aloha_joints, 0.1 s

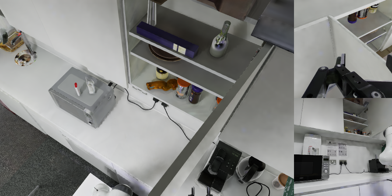R joints -67 16 -12 -97 122 57 -97, 351 -479 539, 68 47 57, -57 82 -1, 72. Camera -42 -391 1862, 45 29 -85, 56 -83 1
[-1.170, 0.280, -0.216, -1.698, 2.124, 1.000, -1.685, 0.82]

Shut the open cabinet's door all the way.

[-1.171, 0.253, -0.202, -1.700, 2.160, 1.012, -1.636, 0.37]
